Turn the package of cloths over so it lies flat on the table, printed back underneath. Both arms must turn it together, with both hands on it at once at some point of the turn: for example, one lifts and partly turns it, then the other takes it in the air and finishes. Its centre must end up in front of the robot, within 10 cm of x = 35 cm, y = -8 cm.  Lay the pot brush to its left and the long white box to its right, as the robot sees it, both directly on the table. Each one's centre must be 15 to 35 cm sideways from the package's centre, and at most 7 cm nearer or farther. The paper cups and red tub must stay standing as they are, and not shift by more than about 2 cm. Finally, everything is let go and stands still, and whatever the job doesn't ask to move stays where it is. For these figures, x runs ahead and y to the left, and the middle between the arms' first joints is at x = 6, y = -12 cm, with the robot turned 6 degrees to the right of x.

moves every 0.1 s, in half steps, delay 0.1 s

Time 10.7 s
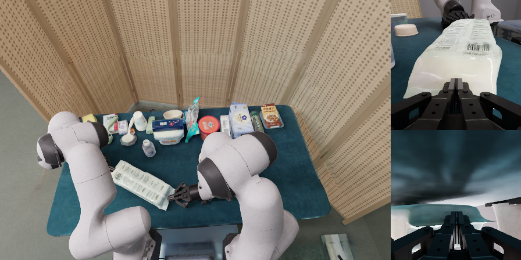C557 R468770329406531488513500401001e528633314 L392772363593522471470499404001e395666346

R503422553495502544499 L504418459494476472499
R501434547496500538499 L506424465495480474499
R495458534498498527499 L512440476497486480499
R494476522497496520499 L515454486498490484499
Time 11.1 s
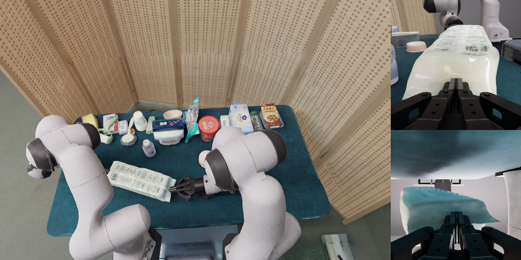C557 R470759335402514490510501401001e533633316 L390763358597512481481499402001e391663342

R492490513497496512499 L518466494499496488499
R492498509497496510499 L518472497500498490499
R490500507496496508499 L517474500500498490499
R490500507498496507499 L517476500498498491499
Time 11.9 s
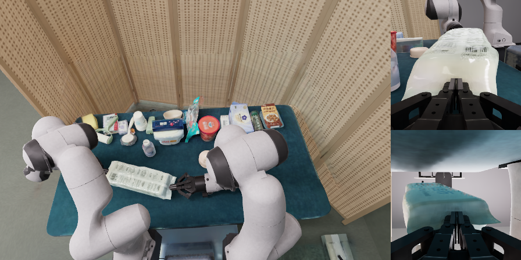C557 R470758336401512490510501401001e534634317 L391761357598510483483500401001e390662341

R490500507498496507499 L514480499498500491499
R490500507498496507499 L514480499498500491499
R490500507498496507499 L514482499498500491499
R490500507498496507499 L514482499500500493499
R489500506498496507499 L514482499500500493499
R489500506498496507499 L514482499500500493499
R489498506498496507499 L514482499500500493499
R489498506498496507499 L513482498500500493499
R489498506498496507499 L513484498498500494499
R489498506498496507499 L513484498498500494499
R489498506498496507499 L513484498498500494499
R490500507498496507499 L513484498498500494499
R490500507499496506499 L513486498498500494499
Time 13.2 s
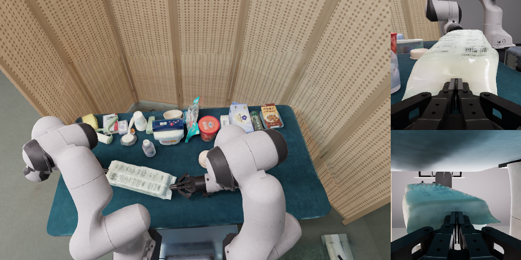C557 R470758336401511490510500401001e534634318 L391761357598510483483500401001e390661341

R489500506499496506499 L513488498498500494499
R489500506499496506499 L513488498498500494499
R489498506499496506499 L513488498498500494499
R489498506499496506499 L513488498498500494499
R489498506499496506499 L513488498498500494499
R489498506499496506499 L513488498498500494499
R489498506499496506499 L513488498498500494499
R489498506499496506499 L513488498498500494499
R490498507499496506499 L513488498498500494499
R490498507 L513488498498500494499
R514492522499504508499 L534482492498496491499
R541484537498510511499 L556474488497490490499
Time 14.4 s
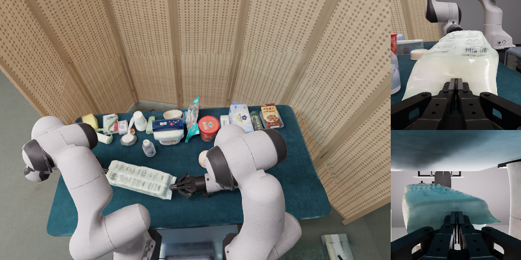C557 R471758336401511489511500401001e534634319 L391760357598510483483500401001e390661340

R554482545498514514499 L566470485498488487499
R568478554499520516499 L583466480498486487499
R573476553499522516499 L592466478497486490499
R561478541501518514499 L584472482498488491499
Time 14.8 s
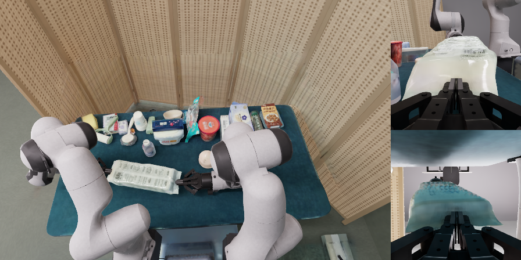C557 R481756344400506499501499400001e538635321 L399757355600503490490500400001e392657339

R549482528490514513499 L575478483488492497499
R538484517478508511499 L566484488477494500499
R522490503464502509499 L552490493461496502499
R514492495454498509499 L542496496451498505499
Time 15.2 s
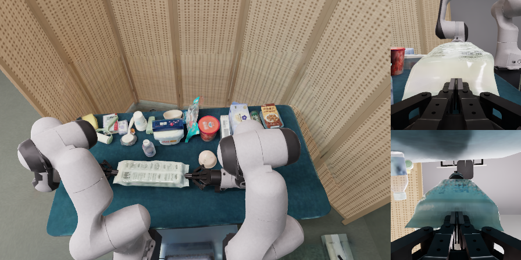C557 R489754350400502507493491401001e543635323 L408754353600499495495492400001e395652337

R507494492449496509499 L535498496445500504499
R503494490446494508499 L532502499444500505499
R503494490446494508499 L532502499442500506499
R504494492444494509499 L532502499442500506499
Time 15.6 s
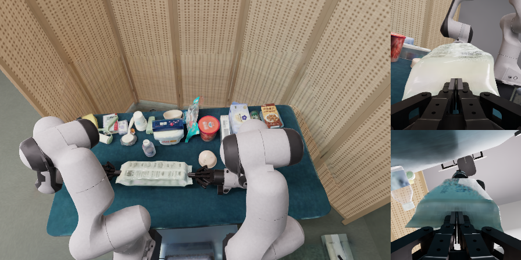C557 R492754350400503507493465407001e545635323 L411753352600499497496466406001e397651337

R504494492444494509499 L532502499441500505499
R504494495444494509499 L532502499441500505499
R504494495446494508499 L532504499441500505499
R504494495446492508499 L532504499441502505499
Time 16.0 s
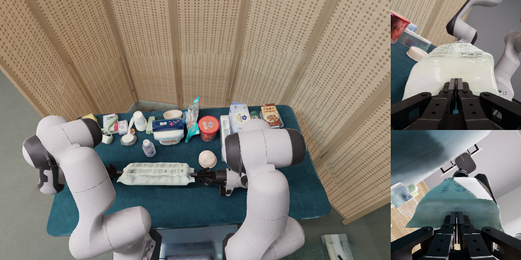C557 R495754350400503506493440420001e546635324 L413753351600499498498441419001e399650338

R504494495444492509499 L532504499441502505499
R504494495444492509499 L532502499441502505499
R504494492444494509499 L530502497444502505499
R504496492444494509499 L530502497444502505499
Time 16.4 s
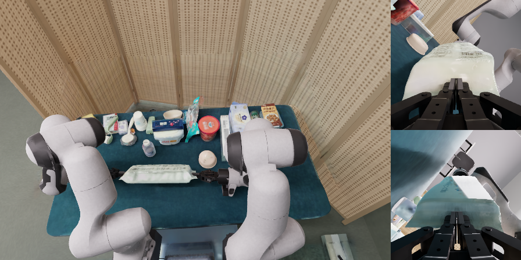C557 R497754350400503505495422438001e547635324 L415753351600499499498423437001e401650339

R504496492444494509499 L530502497442502503499
R505496494446494508499 L532502499441502505499
R505496494446494508499 L532504499441502505499
R505496494445494507499 L530502497441502505499
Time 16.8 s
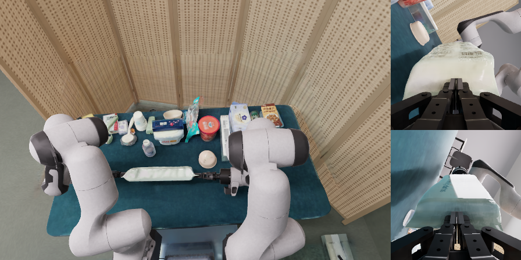C557 R500754350400503504496406465001e549636325 L418753350600499500499407464001e404650340

R505494494443492508499 L530502497442502503499
R505494494443492508499 L530502497442502503499
R505494494444494509499 L530502497442502503499
R505496494445494507499 L530502500441502502499
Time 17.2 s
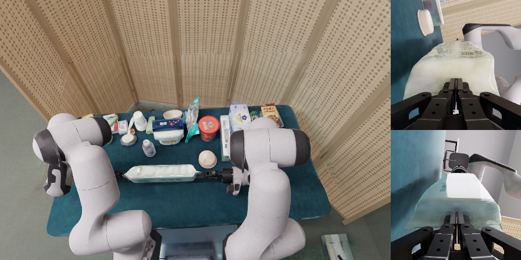C557 R502754351400503503497400493001e550636325 L421753350600499501499400491001e406649341

R504498492445494507499 L530502500441502502499
R504496492445494507499 L530502500441502502499
R504496492445494507499 L532502499441502502499
R503496490445492507499 L532502499441502502499
